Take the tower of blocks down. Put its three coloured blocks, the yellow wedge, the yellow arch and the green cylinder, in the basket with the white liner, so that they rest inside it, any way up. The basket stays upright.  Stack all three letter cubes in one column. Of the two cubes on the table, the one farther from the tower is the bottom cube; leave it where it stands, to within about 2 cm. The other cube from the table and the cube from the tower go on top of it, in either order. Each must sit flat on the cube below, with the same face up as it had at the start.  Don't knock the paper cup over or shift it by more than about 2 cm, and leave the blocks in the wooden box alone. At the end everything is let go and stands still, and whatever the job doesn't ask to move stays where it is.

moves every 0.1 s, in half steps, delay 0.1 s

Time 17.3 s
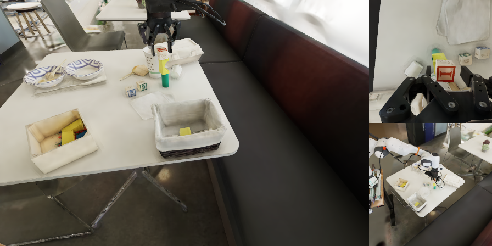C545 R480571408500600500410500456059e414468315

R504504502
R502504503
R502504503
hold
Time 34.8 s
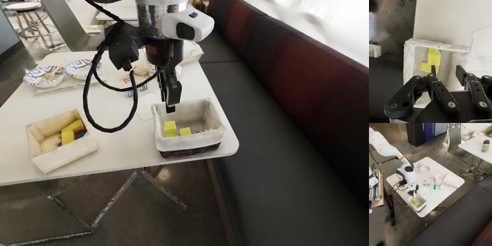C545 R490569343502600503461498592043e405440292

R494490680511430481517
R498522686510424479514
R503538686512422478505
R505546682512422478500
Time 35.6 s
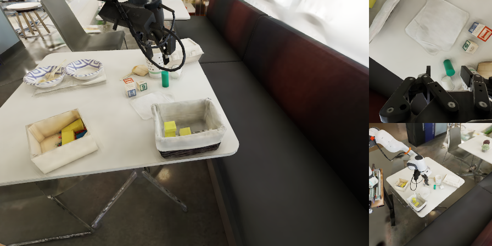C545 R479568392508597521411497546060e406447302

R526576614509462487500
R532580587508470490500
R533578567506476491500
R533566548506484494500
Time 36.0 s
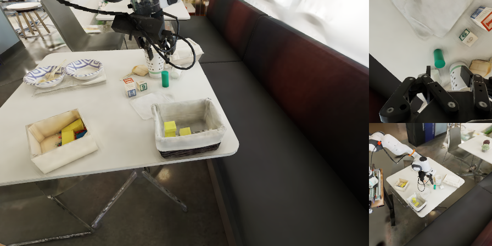C545 R479577404508596525405499533060e410456308

R530552535506488494500
R520534520502494496500
R510520508501496497500
R509512506
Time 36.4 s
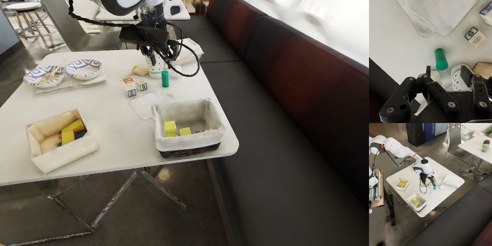C545 R481581406508596526405499531060e412460310

R509512506
R509512506
R509512506
R509512506
R509512506
R509512506
R507512507
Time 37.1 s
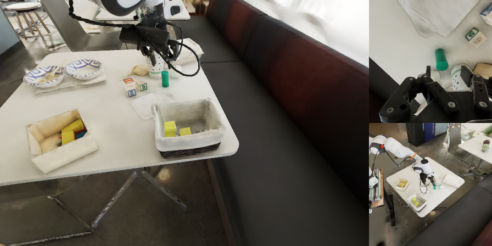C545 R481581406508596526404500530060e412460310

R507510507
R505506508
R504504507
R503500505
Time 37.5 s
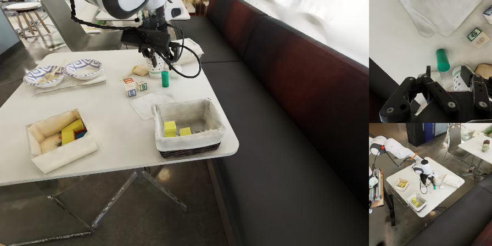C545 R482583407508596526404500529060e413461311

hold
hold
hold
hold
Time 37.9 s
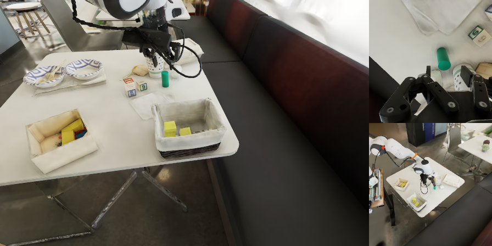C545 R482583407509596527404500529060e414463311

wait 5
R501516513
R506534527502502499500
R509550532
R510560534502502496500
R511558531
R509550530
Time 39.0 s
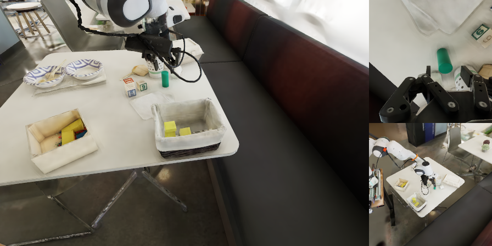C545 R482590410509596527404500529060e415467313

R508534523
R509522521
R503506508499502498500
R495498496497500502500
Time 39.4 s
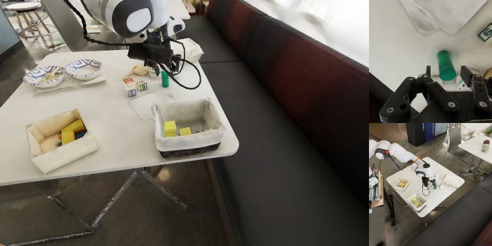C545 R483594411509596527404501529060e416472315

R494494494
R494494494
R494494494
R494494494
R494494494
R497494495
R498494497
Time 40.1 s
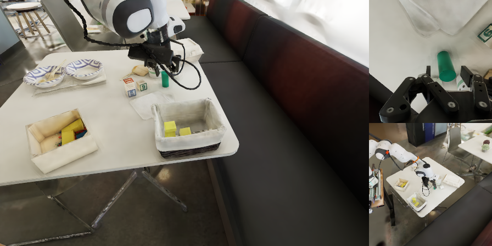C545 R482594411508596527404500528060e416472315

R498494497
R499494498
R499496498
R501500497
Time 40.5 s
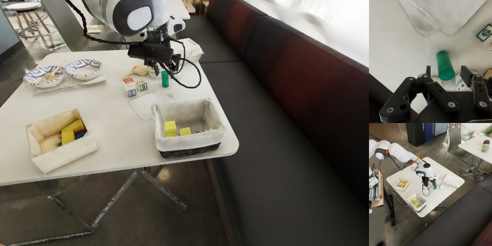C545 R482593411507596526404500528060e416471315

hold
hold
hold
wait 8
R498498501502500499460
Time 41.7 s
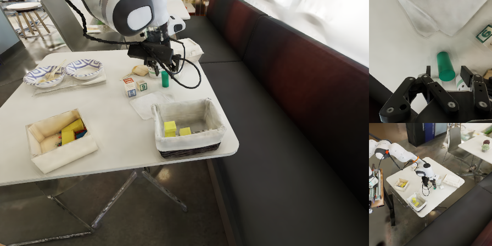C545 R482594411507596526404500529060e416471315

R497496499500500500460
R499496498500502500460
R499494498502502499460
R499492498500500500462
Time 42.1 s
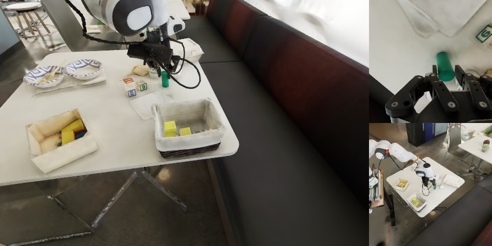C545 R482594411508596526404500529030e416471315

R498490497500500500471
R493466485498500501472
R485442474499500503472
R486394452498504504490
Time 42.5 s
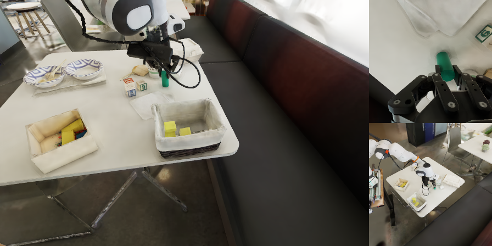C545 R482592410508596526404500529029e415468314

R487356435498510504490
R499340406499518506490
R507340381500522504490
R521370356500526504490
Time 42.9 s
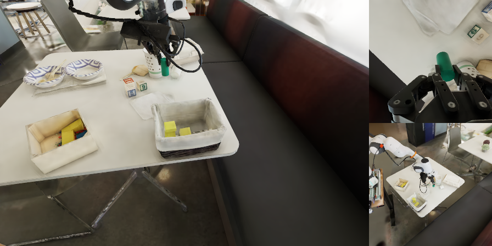C545 R484572402510596524407501536029e411455307

R532400339502528506490
R545432333503530505490
R553454335505530504490
R561468340506530501490
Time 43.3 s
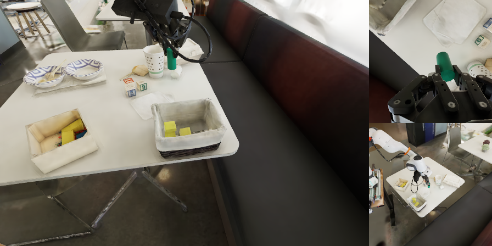C545 R494559377513597522413501550029e407443295

R565474346507528500490
R574496355508524497490
R578516362508520495490
R570560394506516494490
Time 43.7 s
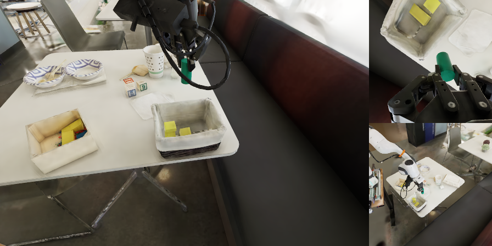C545 R505558353516597520423500564029e408439287

R560598423504514495490
R541620471505508497490
R530634507507502496490
R528626525507498496490
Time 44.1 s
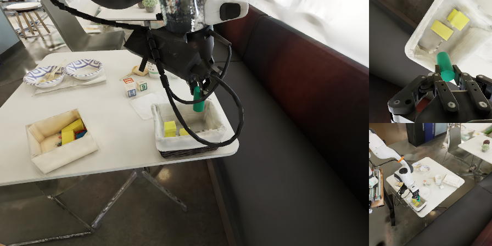C545 R510572340518597518428501570029e413443287

R528612532507496496490
R531586530507496496490
R532568527508496495490
R532546524508496495490
